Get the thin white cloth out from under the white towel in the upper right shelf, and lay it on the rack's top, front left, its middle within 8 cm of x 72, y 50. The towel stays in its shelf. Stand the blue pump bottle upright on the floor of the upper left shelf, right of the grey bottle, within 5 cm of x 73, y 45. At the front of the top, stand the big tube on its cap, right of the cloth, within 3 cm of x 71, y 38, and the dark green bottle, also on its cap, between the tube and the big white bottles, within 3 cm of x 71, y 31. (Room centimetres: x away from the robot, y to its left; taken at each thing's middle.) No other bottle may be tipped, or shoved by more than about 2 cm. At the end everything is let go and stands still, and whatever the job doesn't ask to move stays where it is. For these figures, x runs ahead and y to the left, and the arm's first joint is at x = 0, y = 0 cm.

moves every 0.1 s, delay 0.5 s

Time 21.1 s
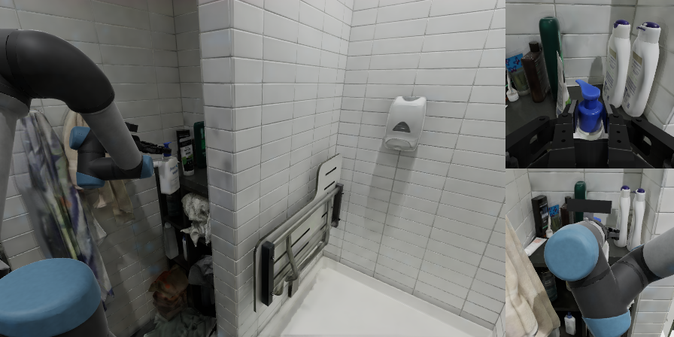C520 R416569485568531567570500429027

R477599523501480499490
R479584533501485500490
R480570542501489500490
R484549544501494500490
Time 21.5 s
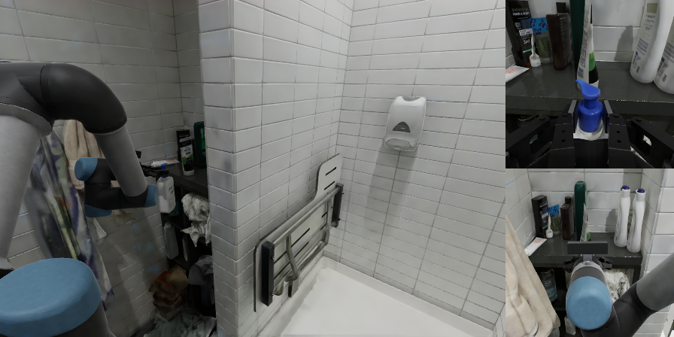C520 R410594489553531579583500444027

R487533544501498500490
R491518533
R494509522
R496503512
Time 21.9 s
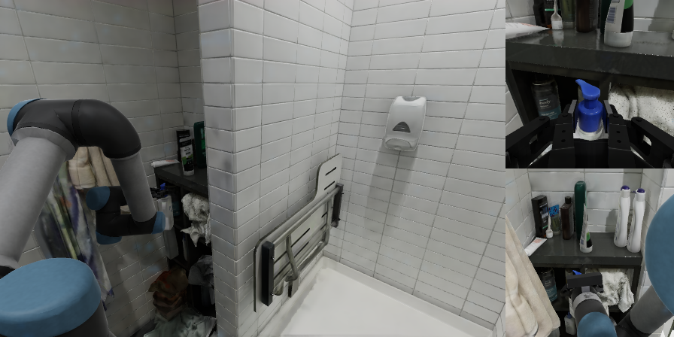C520 R404618495540531586591500458027

R497500506
R498499503
R499498502
R499498500
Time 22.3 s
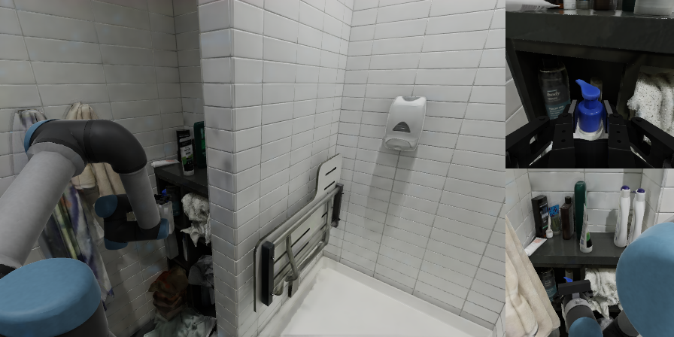C520 R401628505537531588592500461027

hold
hold
hold
R504500508
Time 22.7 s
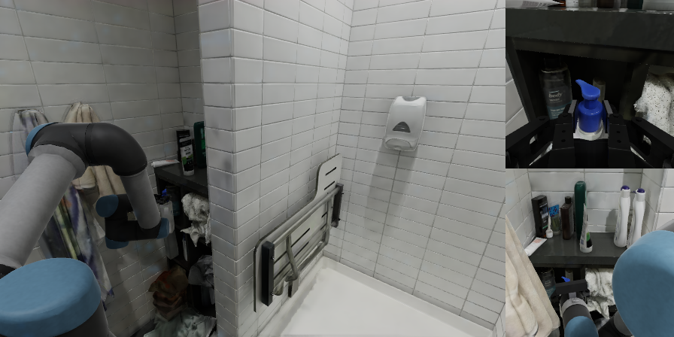C520 R400629507537530588592500461027

R507500517
R512500531
R517501542
R519502546
R520503547
R519504544
R518504540
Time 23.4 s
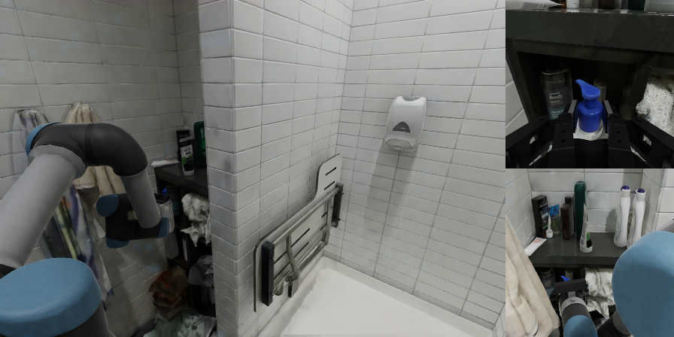C520 R401629509537530588592500461027

R514508531
R511512522
R507512514
R505510508
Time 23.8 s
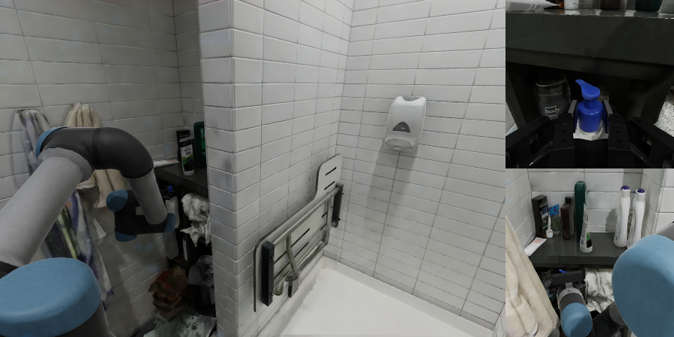C520 R404629519537530588592500461027

R503507504499500500514
R502505502499500500511
R502503501499500500511
R502502501500500500511
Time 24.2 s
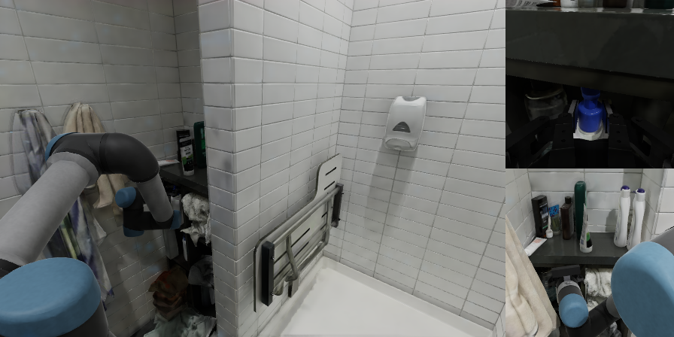C520 R408630527537530588592500461027

R501502501500500500507
R501502500
hold
hold
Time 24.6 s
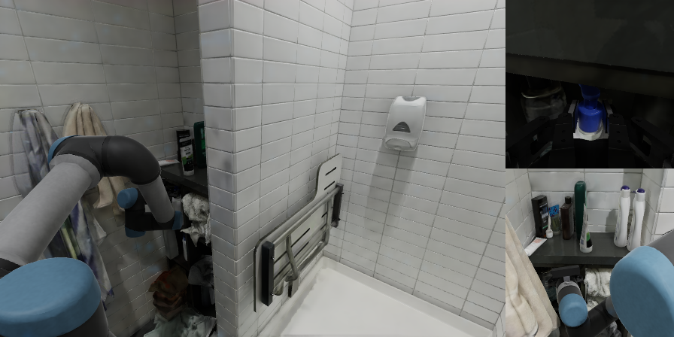C520 R408632528537530588592500461032

hold
hold
hold
R495498489
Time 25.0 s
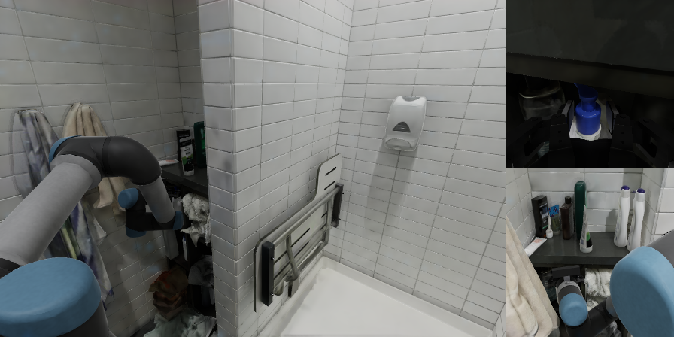C520 R408632528537530588592500461039

R490496478
R484495458501500499500
R480492441502501499500
R484498429504502499500
R489505423505503498500
R505521424504505499527
R519536427503507499527
